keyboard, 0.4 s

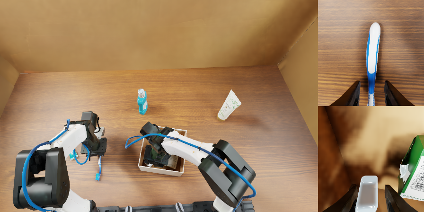R -25 820 167, -26 94 -20, 96 22 -19, 33. L -268 836 217, 1 100 -8, 100 0 8, 29. Camera 854, 1 87 49, 100 -1 0

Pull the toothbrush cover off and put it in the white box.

R> a12 r22 w12 i3 j3 L> a2 r23 w16 i4
